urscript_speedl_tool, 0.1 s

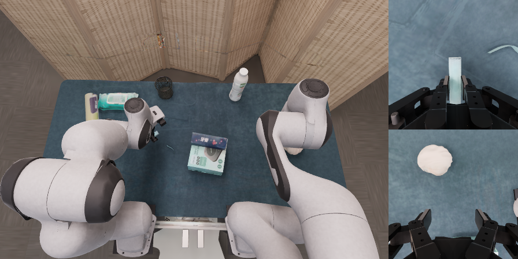R 348 813 286, 13 99 -2, -19 0 -98, 66. L -203 1027 348, 0 100 0, 60 0 -80, 17. Camera 1103, 1 94 35, 100 -1 0

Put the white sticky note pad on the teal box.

speedl(in_tool([0.000, 0.000, 0.000, 0.00, 0.00, 0.00]), a=5) # right
rq_move(58) # right
speedl(in_tool([0.000, 0.002, 0.004, 0.00, 0.00, 0.00]), a=5) # left
rq_move(254) # left
